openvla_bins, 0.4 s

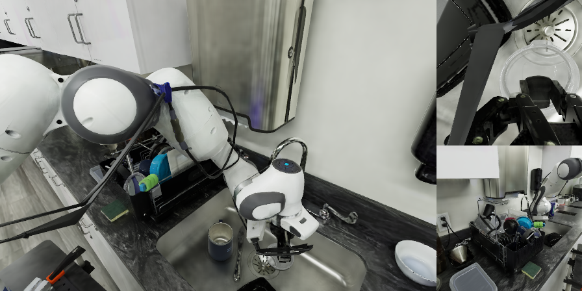R 202 345 707, 11 87 48, 15 -50 85, 30. Camera 618, -3 -86 -50

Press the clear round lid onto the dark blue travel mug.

75 96 143 137 88 93 1
